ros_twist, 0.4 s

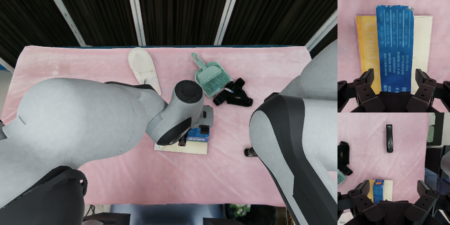R 325 -260 296, -3 0 -100, -100 1 3, 85. L 394 -53 50, -1 0 -100, -100 4 1, 72. Camera 158 -19 834, 37 3 -93, 5 -100 -1

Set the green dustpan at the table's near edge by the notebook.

right_twist: {linear: {x: 0.000, y: 0.000, z: 0.000}, angular: {x: 0.00, y: 0.00, z: 0.00}}
right_gripper: {position: 0.085}
left_twist: {linear: {x: 0.001, y: 0.000, z: 0.001}, angular: {x: 0.00, y: 0.00, z: 0.00}}
left_gripper: {position: 0.072}
